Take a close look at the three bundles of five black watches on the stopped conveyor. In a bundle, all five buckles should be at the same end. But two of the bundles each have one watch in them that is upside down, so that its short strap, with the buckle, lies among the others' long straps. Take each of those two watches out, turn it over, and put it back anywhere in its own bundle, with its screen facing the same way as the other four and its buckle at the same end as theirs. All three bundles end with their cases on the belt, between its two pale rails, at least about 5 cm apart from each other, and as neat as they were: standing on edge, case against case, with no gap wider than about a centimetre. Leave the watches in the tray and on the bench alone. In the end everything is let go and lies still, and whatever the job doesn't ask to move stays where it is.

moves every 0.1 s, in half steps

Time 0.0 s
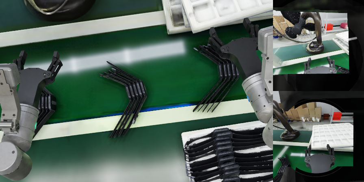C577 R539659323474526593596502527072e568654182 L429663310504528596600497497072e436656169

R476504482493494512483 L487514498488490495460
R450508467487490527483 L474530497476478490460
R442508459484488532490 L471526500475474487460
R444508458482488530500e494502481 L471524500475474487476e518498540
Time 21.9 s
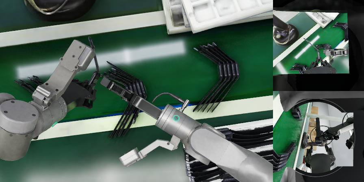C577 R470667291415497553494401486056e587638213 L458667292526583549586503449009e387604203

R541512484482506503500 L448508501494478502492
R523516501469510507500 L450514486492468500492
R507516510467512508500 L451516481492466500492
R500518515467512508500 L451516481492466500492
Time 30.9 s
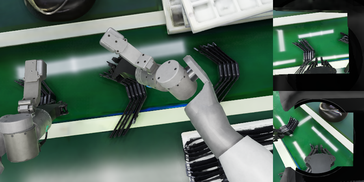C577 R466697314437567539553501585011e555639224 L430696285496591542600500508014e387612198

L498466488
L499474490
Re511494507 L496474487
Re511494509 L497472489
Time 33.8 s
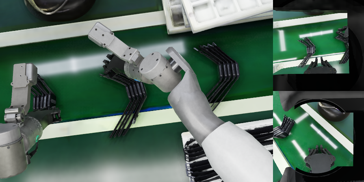C577 R462701317443573537555500584011e547632231 L430683279496591542600501507014e383608193

R490512503
R489510503e485482513
R492514502e485482513
R495514504
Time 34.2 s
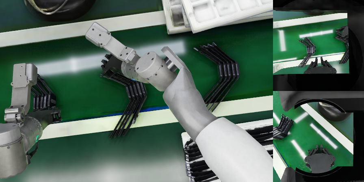C577 R460704319444574537555499584011e543629233 L430683279496591542600501507014e383608193

R494510500
R495504497
hold
hold
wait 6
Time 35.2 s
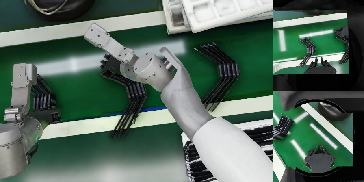C577 R460705318444574537555499584011e542628233 L430683279496591542600501507014e383608193

R506500507498500499500 L511494503511510507540
R512500513 L522488504519520515540
R516496518500506500500 L532490497519526515529
R517498516500512500500 L533490498520526517511
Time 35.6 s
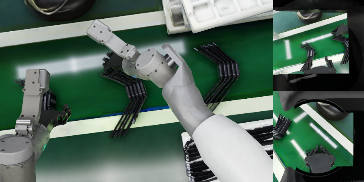C577 R461705320445575537556500583011e541627234 L433680281494584553599510496053e382608192

R518500511498516501500 L529492498519522515500
R517502507498516501500 L526496496514518511500
R512502507501514502500 L520498496511516509500
R507502504501508502500 L511498497506508507500
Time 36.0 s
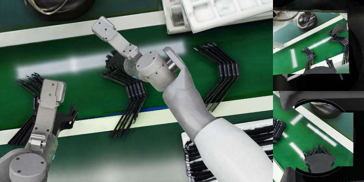C577 R464705322449575542564500577011e543629232 L438678282494576564596521484056e382609191

R506502500500508500500 L511500495504508505500
R509500503500512500500 L515496500508512506500
R507502502500512500500e512504498 L516498499509512508500
R509502502500512500500e513502500 L514498498509510508500
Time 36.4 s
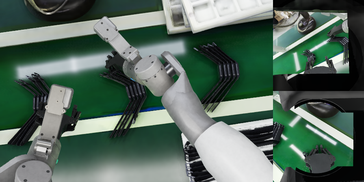C577 R465705322452575546570501571011e544631231 L440677282494572569593528479056e382609191

R509500503501506498500 L514500498506508505500
R504500501 L510502497
R504502501 L506504498
R504502501 L504502499
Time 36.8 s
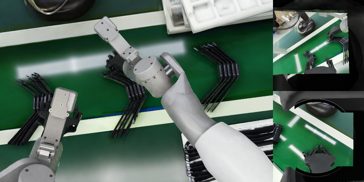C577 R465705322453575547571501570011e544631231 L441676281495571571593530477056e382609191

R505500503 L504502499
R505500503 L504502499
L504502499
hold
hold
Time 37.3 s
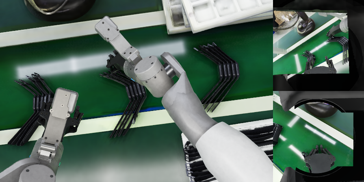C577 R466705323453575547572501570011e545631231 L441677281495571571593530477056e382609191

hold
hold
R500500500500516500489 L511494503511510507500
R502500501500532500489 L520488504519522515500
R489480493499520502500 L526492496518524518500
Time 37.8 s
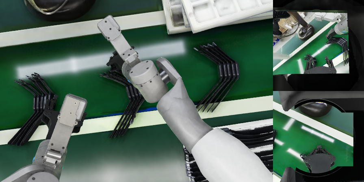C577 R467705323461575553581500559001e543633229 L444674283498563578587539471056e382609190

R487456491 L522490498518522518500
R494444500 L525490499518524518500
R499446502 L523490499520524517500
R496444501502498501499e525492513 L521490500520524517500
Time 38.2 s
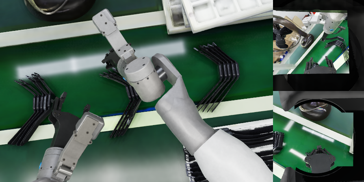C577 R466695322461575553581501558001e546634228 L450671283506550586575555463056e382609190

R494442500503496503499e527490515 L521490500518522520500
R491438498507488502499 L519488501518522520500
R483436493506484505499 L521490502520524517500
R480436489506480507499 L518490503520522517500
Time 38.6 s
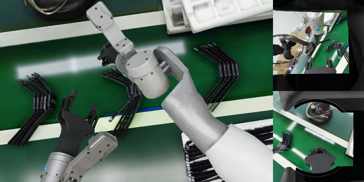C577 R464683321454572551576502565001e552632231 L456668283516537591559570461056e382608191

R478436488509476508499 L516492504518522520500
R480440487509476508499 L518488503520524519500
R480440489509478508499 L518488503520522519500
R478438490509478508499 L516490504520522519500
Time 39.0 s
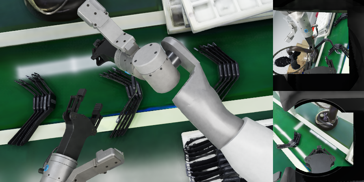C577 R459671318441567546564503577001e558629234 L461665284528526592542583464056e382607191

R478438488511476507499e528468525 L520488504520522519500e499500498
R480438487511476507499e526468524 L518490505520522519500e500500500
R482440489510478505499 L518490505520522517500
R488464495505488503499 L519490507520522519500
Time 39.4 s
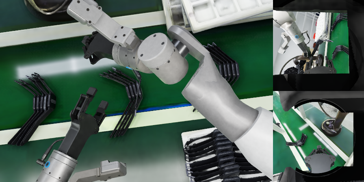C577 R455659315431561540551501586001e563624237 L466662284542516589524593472056e382606192

R496486501 L521488506520524519500
R498500501 L521492508520524519500
L520494513520522519500
L522498516520522517500
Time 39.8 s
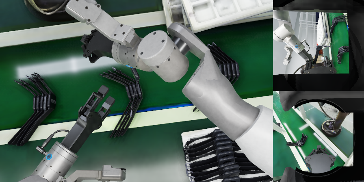C577 R455658315431561539550501586001e563624238 L472661285556510582506598484056e383605196

L522500518522522518500
L521504521520520517500
L517506522517518514500
L513506521514514512500
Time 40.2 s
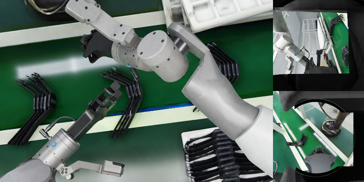C577 R455658315431561539550501586001e563623238 L477662288567507574493600497056e386605201

L510506518511510509500
L510502514509510508500
L508502512508508506500
L506502513508508506500e509508508
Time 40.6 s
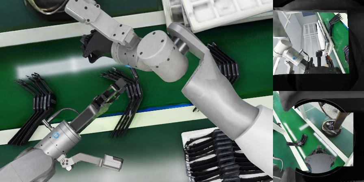C577 R455658315431561539550501587001e563623238 L479663291572506569488599504056e388605204

L507504510508508506500
L503504511507504504500
L502500508
hold
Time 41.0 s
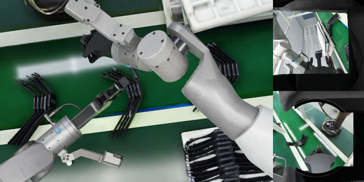C577 R455658315431561539550501587001e563623238 L480664292574505567486599508056e389606206

hold
hold
L512498511498508501500
L522500518498516501500
L521498523501514502500
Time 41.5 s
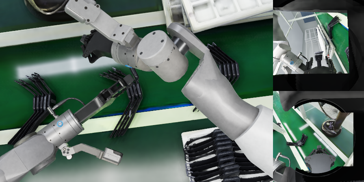C577 R455658315431561539550501587001e563623238 L483664294579506561486599508056e391606208

L508498514501506502500
L507498510500506500500
L510500512500508500500
L510498514501508502500
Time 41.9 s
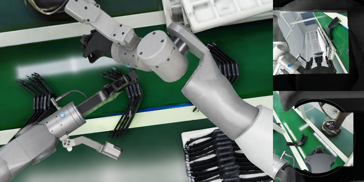C577 R455658315431561539550501587001e563623238 L486664296582507557486599508056e394606211

L510498512501508502500
L510498512500506500500
L510498512500506500500
L507498508
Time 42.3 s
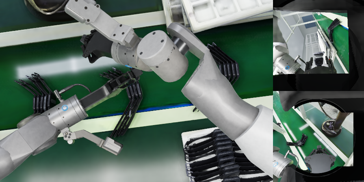C577 R455658315431561539550501587001e563623238 L488664298585508553486599508056e396607213

L502498506
hold
hold
hold
L501498502500500500471
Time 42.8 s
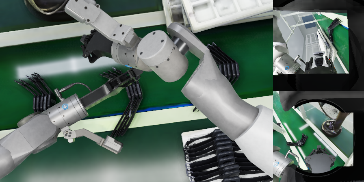C577 R455658315431561539550501587001e563623238 L488664298585507552486599508051e396607214

L501498502500500500471
L500498500500500500482
L500500500500500500491
L500500500500500500491
L500500500500500500491
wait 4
R500500500500500500523
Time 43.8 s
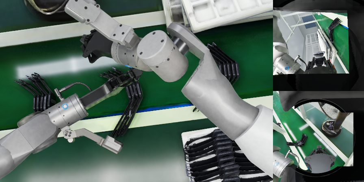C577 R455658315431561539550501587001e563623238 L488664298585507552486599508037e396607214

R500500500500500500523
R500500500500500500517
hold
hold
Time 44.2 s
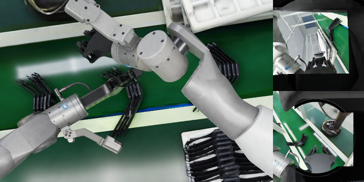C577 R455658315431561539550501587023e563624238 L488664298585507552486599508037e396607214

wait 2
R518480490498506499500
R534458480495512497500
R544452474495516497500
R545460470493518498500
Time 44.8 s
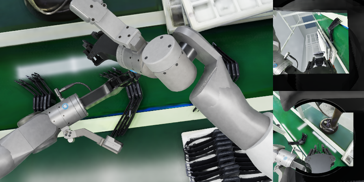C577 R461652312436564542557502582023e565626236 L488664298585507552486599508037e396607214

R546468465491518498500
R547472463491520497500e511526476
R546478457491520497500e534504490
R553484461494518495500
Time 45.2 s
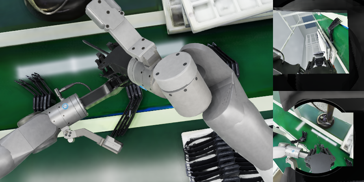C577 R470647304444569546568507573023e569630232 L488664298585507552486599508037e396607214

R555496461496516495500 L500500500462498478490
R551504455494514495500e536514475 L500500500425494453490
R553508455494514495500e539510476 L496498501418492449490
R554506457496514495500 L496502499418492449490
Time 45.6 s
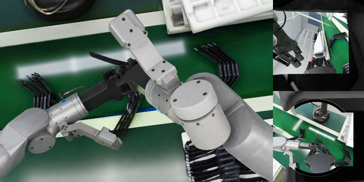C577 R482647294453573549577507563023e577632227 L488664298585507553519589457037e396608213

R553508455494514495500 L498500499418494449490
R553508455493514498500e559484487 L499502496418494449490e494516487
R552508457495514497500e569470494 L498500499420492449490e493518483
R552506464498512492500 L499500496427494453490
